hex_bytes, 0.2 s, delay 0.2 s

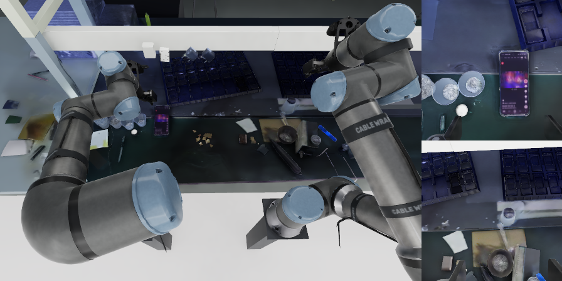R 376 522 585, 2 88 48, 100 -1 -1, 88. L -285 722 624, -1 95 32, 100 0 3, 88. Camera 920, 1 85 52, 100 -1 0

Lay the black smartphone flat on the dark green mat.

8008008008008008000007FC8498D77FB7C87FC000
